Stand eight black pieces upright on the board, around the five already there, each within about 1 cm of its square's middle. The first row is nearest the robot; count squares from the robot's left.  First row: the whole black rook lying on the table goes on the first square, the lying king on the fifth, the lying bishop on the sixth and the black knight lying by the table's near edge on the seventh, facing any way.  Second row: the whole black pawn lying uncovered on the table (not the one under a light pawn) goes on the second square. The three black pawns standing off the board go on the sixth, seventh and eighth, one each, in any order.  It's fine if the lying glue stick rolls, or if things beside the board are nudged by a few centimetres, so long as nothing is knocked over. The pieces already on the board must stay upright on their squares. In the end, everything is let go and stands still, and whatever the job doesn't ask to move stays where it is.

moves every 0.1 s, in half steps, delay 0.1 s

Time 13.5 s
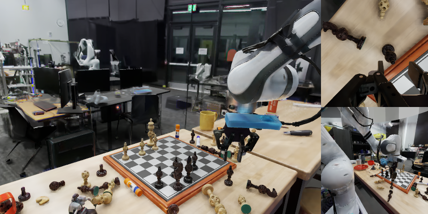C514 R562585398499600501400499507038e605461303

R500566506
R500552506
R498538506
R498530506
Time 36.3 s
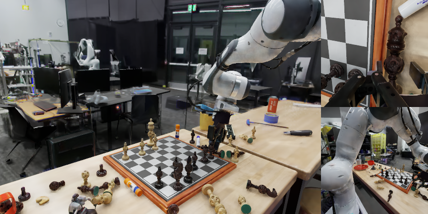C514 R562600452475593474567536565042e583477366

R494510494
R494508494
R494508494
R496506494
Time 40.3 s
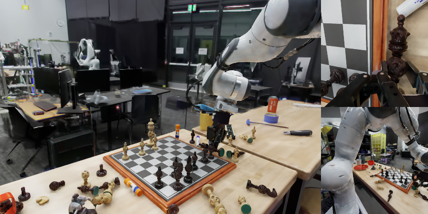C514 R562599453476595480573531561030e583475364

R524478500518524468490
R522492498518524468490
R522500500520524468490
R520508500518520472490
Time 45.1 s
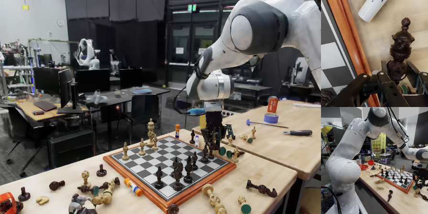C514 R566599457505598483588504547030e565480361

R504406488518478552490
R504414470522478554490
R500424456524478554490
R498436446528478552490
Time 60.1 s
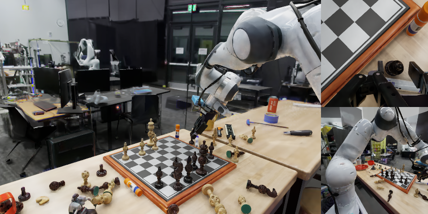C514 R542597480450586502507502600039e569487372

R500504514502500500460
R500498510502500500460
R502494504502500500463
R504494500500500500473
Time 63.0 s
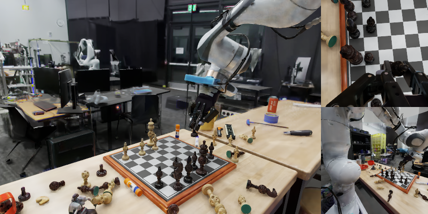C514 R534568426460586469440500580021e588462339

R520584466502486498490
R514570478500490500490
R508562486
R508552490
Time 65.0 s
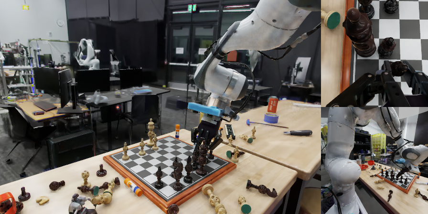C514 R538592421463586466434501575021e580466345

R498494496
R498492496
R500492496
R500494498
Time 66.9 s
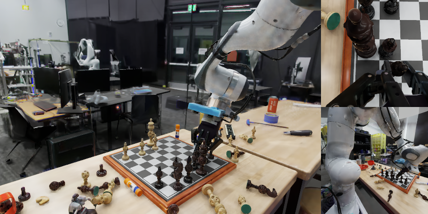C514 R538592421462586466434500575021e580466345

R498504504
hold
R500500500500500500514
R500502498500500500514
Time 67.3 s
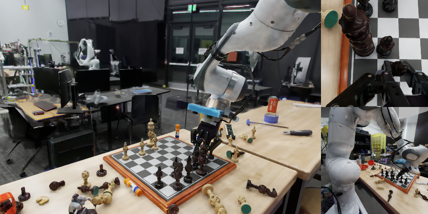C514 R538593421462586467434500575021e579466346

R500500498500500500514
R500500500500500500508
R504476494504498500500
R510452490506496500500
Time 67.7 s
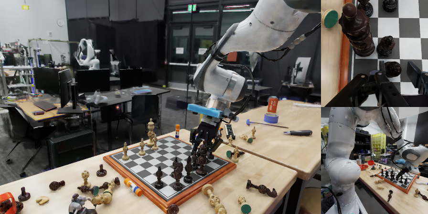C514 R538593421462586466434500575035e580466346

R520410482514488500500
R530374472522482500500
R534350456528476500500
R536340438532474502500
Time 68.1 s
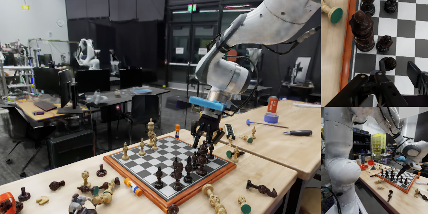C514 R540584423466589471429495570035e586464341

R524354410534472502500
R514374388534470500500
R500412376534470498500
R492444374532472496500
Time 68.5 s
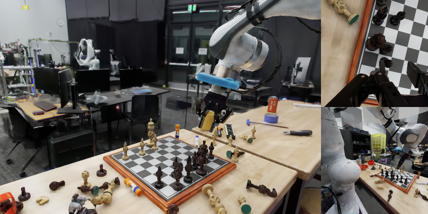C514 R542562416469593480418485556035e605460324

R494472390528478496500
R492494396528478496500
R490510400528476494500
R490516410526480494500e562532420
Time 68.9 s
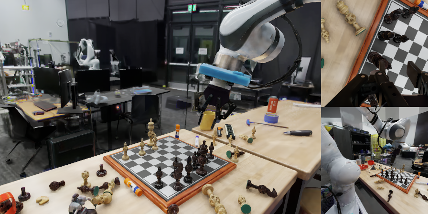C514 R538556401473596489411479540035e618462309

R486522408528478492500e556532424
R486526410530478492500
R490526420528480492500
R488530420526478492500
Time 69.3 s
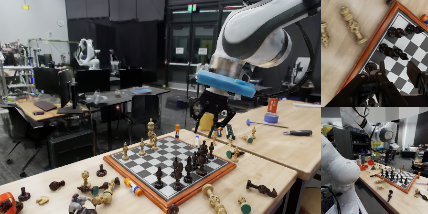C514 R533559389477597498406479526035e623465301

R484534418528476490500
R482532424526478492500
R476538422526478490500
R474542424526476490500
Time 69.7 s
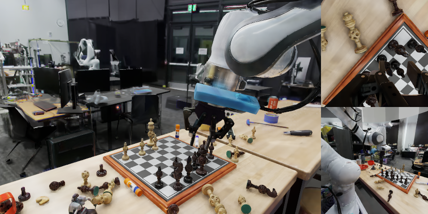C514 R529563378482598506402482511035e626467296

R474542430524478490500
R474548432524478490500
R472554436522478490500
R472558438522478490500
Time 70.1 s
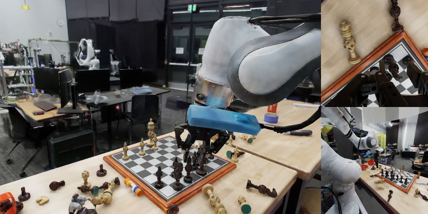C514 R523569368487598515401487497035e626467295

R476564438520478488500
R480568438518480488500
R484566440516482488500
R490554452514486492500
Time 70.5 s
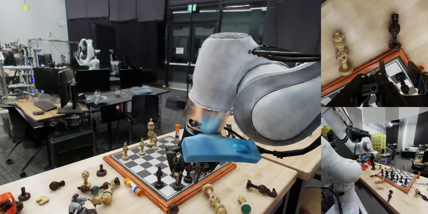C514 R519578358490597522401494485035e622466296

R494546460510490494500
R496538466508492496500
R498532470508494498500
R498528474506496498500
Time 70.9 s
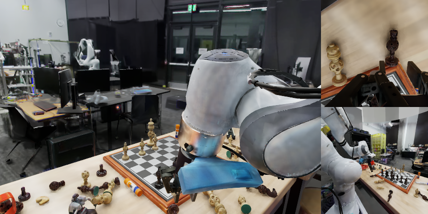C514 R517585352493596526402498479035e617464297

R500524476506496500500
R502520480506498500500
R502518482
R502518484506498500500
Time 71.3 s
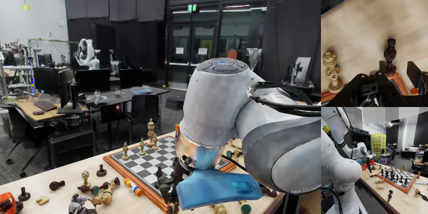C514 R516588349493596527403499478035e614463297

R502518484
R504514488
R504510492
R506506496
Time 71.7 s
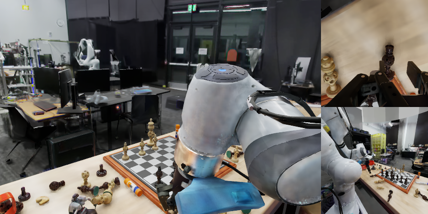C514 R516590347494596527403500477035e612463298

R506504498
R506502500
R506502500
R506502498
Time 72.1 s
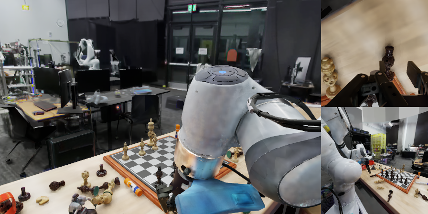C514 R516591347494596528403500477035e612463298

R504500498
hold
R502496500
R500496502
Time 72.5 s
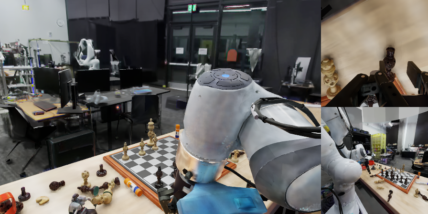C514 R516591346493596529403500477035e612463298

R502496502
R502496502
R502496502
hold
hold
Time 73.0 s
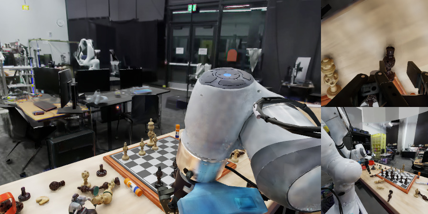C514 R516591346493595529403500477035e613463298

hold
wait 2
R500526504500498498500
R500550506
R500562508
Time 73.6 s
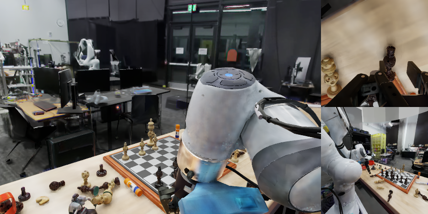C514 R517591347492595530403500476035e612463298

R498568506
R494558502
R490550500
R488538498
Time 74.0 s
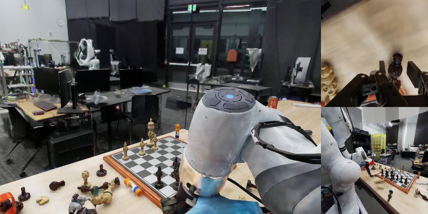C514 R518599348493595531403500476035e604461299

R486532498
R486522498
R484516498
R484510498
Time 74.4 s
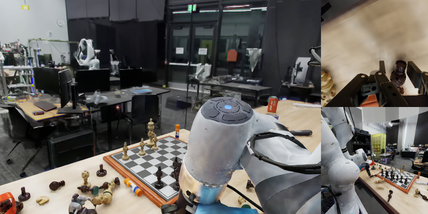C514 R519602348493595530403501476035e599461300

R482508498
R482506498
R482506498
R484506498
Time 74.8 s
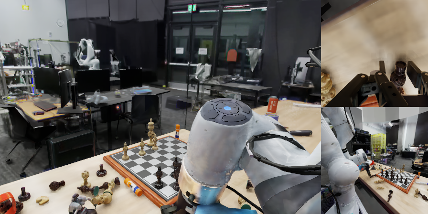C514 R518603348493595530403501476035e598461301

R490506498e486496522
R494502498498500500465e494496520
R498500498498500500465
R500498498498500500468
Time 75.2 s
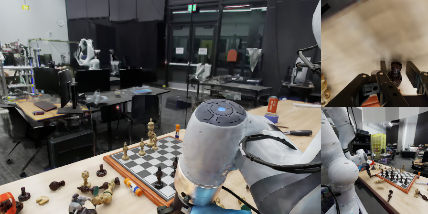C514 R516604348493595529403500476027e596460303

R502496496500498500477
R502496496500498500484
R504496498500498500484
R508484486504492496484
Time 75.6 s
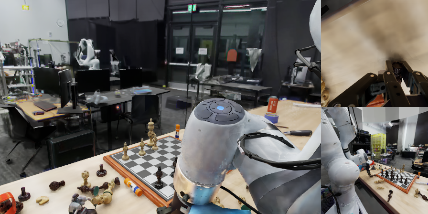C514 R516604348493596528403500476015e596460304

R510472474508486490490
R514458464514474482490
R512444460520468478490
R510438460520462474490
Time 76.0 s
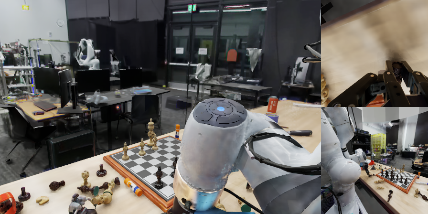C514 R516602343496595531405506468015e600460303

R510438460520460472490
R510440464518460470490
R510442468518460468490
R506440478516460466490
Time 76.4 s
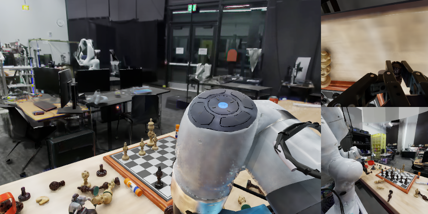C514 R517594337502591540416523451015e608461301

R504440486514460464490
R502440496514460462490
R500442504512460460490
R498444510512460458490
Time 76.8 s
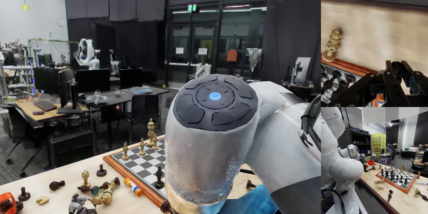C514 R517586335508587549432540439015e611462301

R496444514512460458490
R494448514512460456490
R492454514510462454490
R492458514508462452490
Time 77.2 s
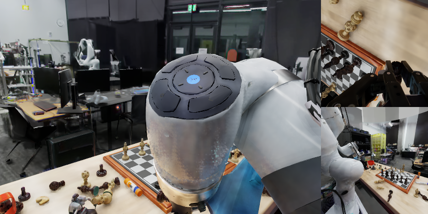C514 R517578338514581556454556431015e611462302

R490460516508464450490
R490462518506464450490
R488464518506466450490
R488466520504466448490
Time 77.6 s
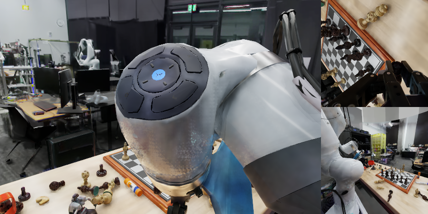C514 R516571342521574564480567428015e607461303

R488468522504468448490
R486470524502470446490
R486472526502470446490
R486476530500472444490
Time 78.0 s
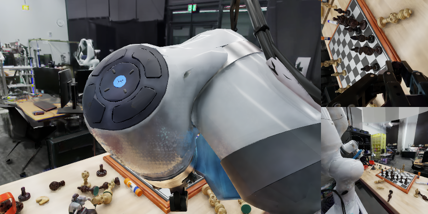C514 R515566346527566570508571430015e601460305

R486478534498474444490
R486480538498474444490
R484484540496476442490
R486486540496478442490
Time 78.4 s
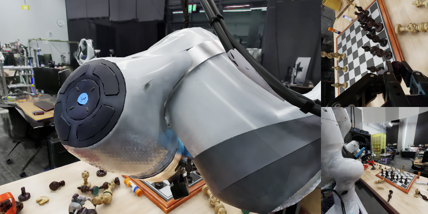C514 R514562352532557575535567434015e594459308

R486488542494480442490
R484492544494480442490
R484494546492482442490
R486500548492484440490
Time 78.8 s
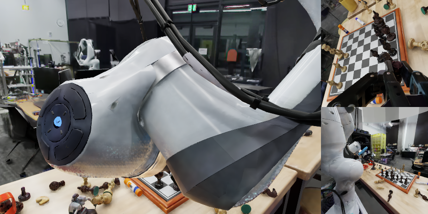C514 R512559359538547580559554440015e586460311

R486506550492486440490
R488516550490486440490
R488524552490488440490
R492536550488490440490
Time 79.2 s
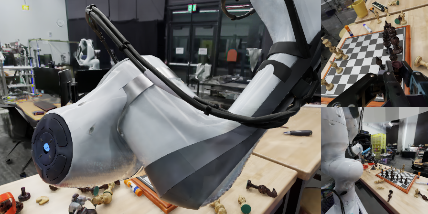C514 R511559367543537583576535445015e577461316

R492544550488492440490
R494562546488494448490
R494574542490496456490
R496568532490498466490
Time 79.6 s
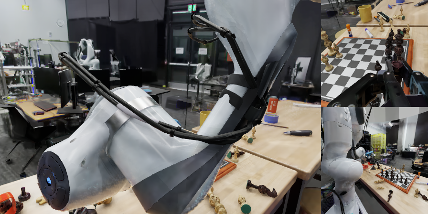C514 R510565375547527584585513449015e566465322

R496564524492500476490
R496554516494502484490
R496544512494502490490
R498536508496502494490
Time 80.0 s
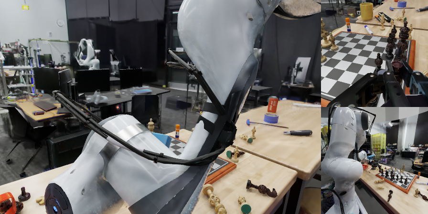C514 R510574379548523584587503450015e558470327

R500532506496502496490
R500526504
R500524504
R500526504
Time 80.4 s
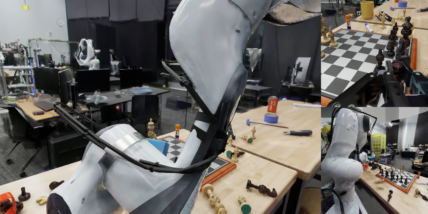C514 R510578381548522585587501450015e555472328

R500528504
R502530504496504500490
R500526502494504500490
R500522502494504500490
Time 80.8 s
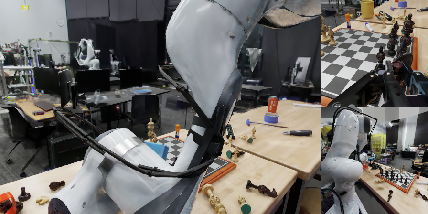C514 R510580382549522585587501450015e553473329

R500516500
R500514498
R500512498
R500512498
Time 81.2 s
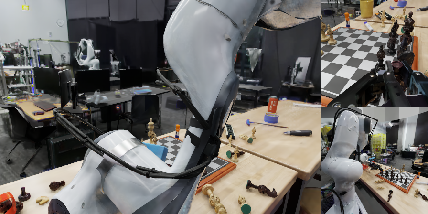C514 R510581382549522584586501449015e552473330

R500512498
R500510496
R500508494
R500504494
R502500494
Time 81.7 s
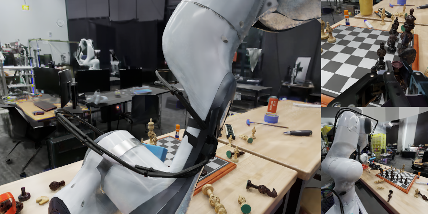C514 R510582382550524584586500449015e552474331

R502500496
R504500496
R504498498
R504498498
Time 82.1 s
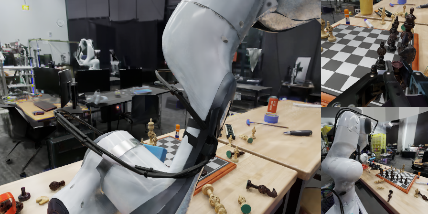C514 R510583382550524584586500449015e552474331

hold
hold
hold
hold
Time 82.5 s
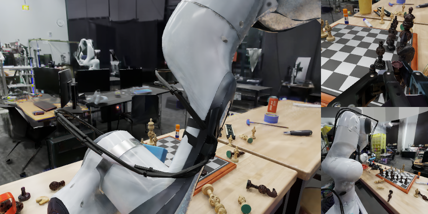C514 R510583382550524583586500448015e552474331

hold
R500500500
R500502500
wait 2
R500504500500498500514
R500504500500498500509
R500504500500498500509
R502502500
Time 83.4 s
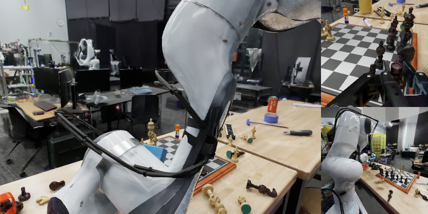C514 R510583382550524583586500448023e552474331

R490486490496500502500
R480470480490500504500
R458450472478500508500
R438434470466500512500
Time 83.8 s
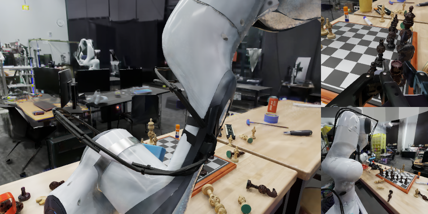C514 R508582380550527582586498449024e553473330

R426430478458500516500
R420436486454500518500
R420456494454498518500
R420476498452498516500
